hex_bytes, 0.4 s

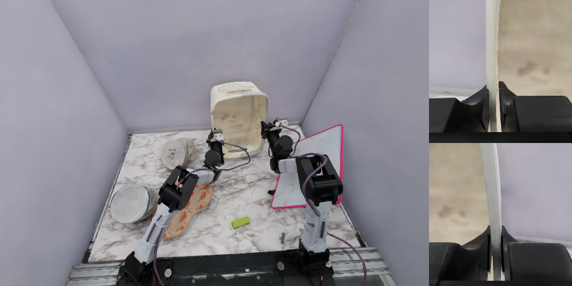R 234 615 661, -19 -29 94, 98 -1 19, 11. L -25 650 649, -11 -38 92, 99 -5 10, 12. Camera 822, -2 76 65, 100 3 0

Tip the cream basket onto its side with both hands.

7E37F07FF8078057F0FFF7EC7FE7F47F9809804FFF
